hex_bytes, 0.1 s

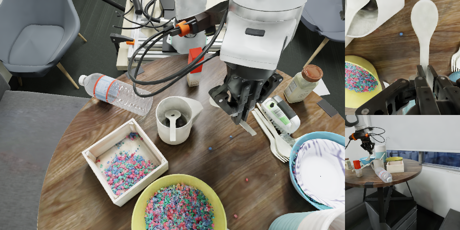R 127 392 197, 6 96 -26, 92 5 38, 11. Camera 535, 0 89 45, 100 0 0

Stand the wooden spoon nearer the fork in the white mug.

7E875B78A80E722841FFF
